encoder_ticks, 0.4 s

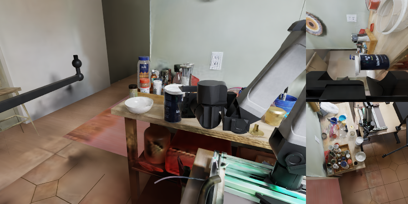R joints 34 82 18 59 71 95, 343 57 154, 80 -60 -3, -2 2 -100, 60. Camera -39 482 363, 73 -57 -38, -62 -79 0
2436,2980,2255,2717,2853,3126,60

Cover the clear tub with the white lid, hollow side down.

2431,2981,2257,2714,2843,3122,60
